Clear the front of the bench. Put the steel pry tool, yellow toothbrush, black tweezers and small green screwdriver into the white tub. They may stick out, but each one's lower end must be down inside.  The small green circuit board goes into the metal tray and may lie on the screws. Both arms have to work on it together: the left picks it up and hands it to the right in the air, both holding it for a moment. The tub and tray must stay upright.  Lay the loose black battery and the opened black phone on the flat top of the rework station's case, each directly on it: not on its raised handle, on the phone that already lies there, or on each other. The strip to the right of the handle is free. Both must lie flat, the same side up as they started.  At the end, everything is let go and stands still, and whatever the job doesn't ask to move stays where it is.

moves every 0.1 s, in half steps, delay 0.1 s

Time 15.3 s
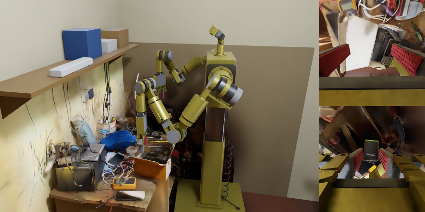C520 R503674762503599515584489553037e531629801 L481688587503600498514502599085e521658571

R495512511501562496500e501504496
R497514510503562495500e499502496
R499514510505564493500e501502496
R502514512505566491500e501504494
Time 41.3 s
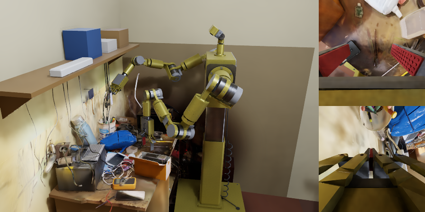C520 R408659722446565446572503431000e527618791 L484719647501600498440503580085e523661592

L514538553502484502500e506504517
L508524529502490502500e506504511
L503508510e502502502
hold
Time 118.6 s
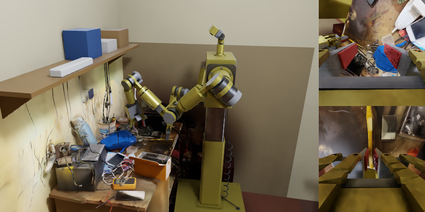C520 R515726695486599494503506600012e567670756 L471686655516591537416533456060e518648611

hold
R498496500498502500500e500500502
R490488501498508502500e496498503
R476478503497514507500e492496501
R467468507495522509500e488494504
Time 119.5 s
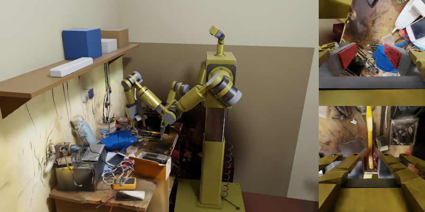C520 R504714697474596492530515594012e563668757 L471686655516591537416533456060e518648611

R442424518484546518500e475484506
R444418518478546519500e477484507
R446414520476548518500e475482508
R447410522474548518500e473480506
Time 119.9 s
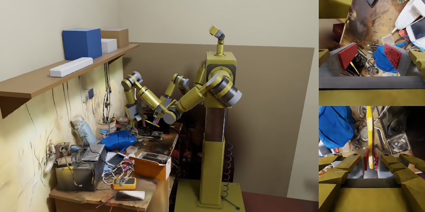C520 R492697701458591491558534574012e558665759 L471686655516591537416533456060e518648611

R450406521472548518500e473480506
R457408524470548516500e475478506
R461408524468546517500e475480508
R465410523468542517500e477480507
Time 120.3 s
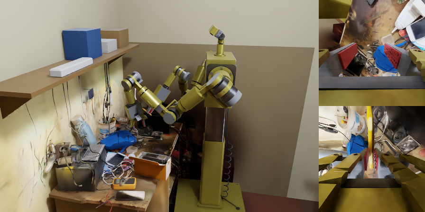C520 R483679705445583491573553543012e553661760 L471686655516591537416533456060e518648611

R471414522468538517500e479482507
R475420522468536515500e481482507
R481428521469532512500e483482506
R486436518471526510500e485484506
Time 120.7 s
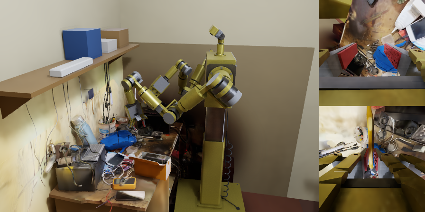C520 R476658711432572490573569500012e548656761 L471686655516591537416533456060e518648611

R488446516475522510500e486486504
R490456514481518507500e490488503
R495470511486512504500e492492501
R497482507492506503500e496496501
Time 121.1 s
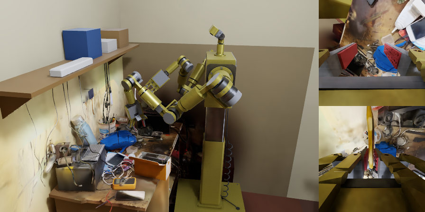C520 R473648715426566489567571476012e545654762 L471686655516591537416533456060e518648611

R498494502e498498500
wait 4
R498500500e500500500
R492500499496506503500e500500500
R484498500492512503500e498500502
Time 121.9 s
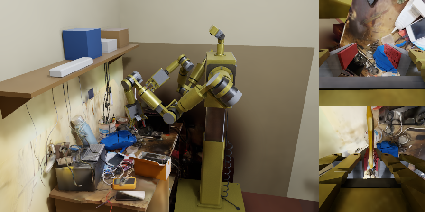C520 R473646715425565489565571474012e545653762 L471686655516591537416533456060e518648611

R476498503490514503500e499498504
R469498506486518504500e499500506
R463498507485522506500e499500506
R457496508481524509500e497500508
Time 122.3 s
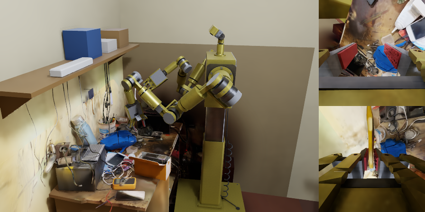C520 R468645716422562492560570460012e545653763 L471686655516591537416533456060e518648611

R453496509479526509500e497500510
R447496514477528511500e497498508
R445494512476528514500e497500510
R443496514474528514500e495498511
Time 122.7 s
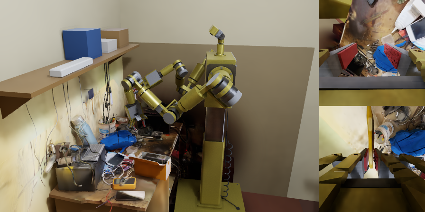C520 R458644718417555499544565438012e544653765 L471686655516591537416533456060e518648611

R440496517474526514500e496498513
R438494519474526516500e498498512
R440496519472526518500e498500512
R442498518470524518500e498500514
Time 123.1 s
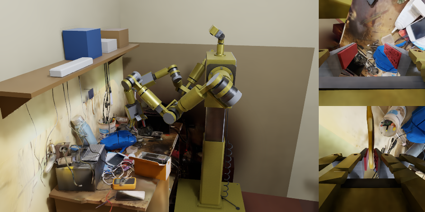C520 R443642721411544507519551416012e543653768 L471686655516591537416533456060e518648611

R440498519473520520500e498500514
R444498518473518520500e498500514
R446500516472516518500e496498513
R448502516474514518500e495498511
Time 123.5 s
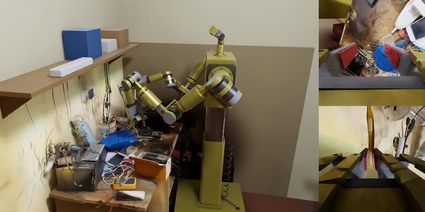C520 R430642724406532512498531405012e543653771 L471686655516591537416533456060e518648611

R452502515476512518500e498498512
R455506512478508515500e498498512
R459508512478506515500e498500512
R463510511480506513500e497500510
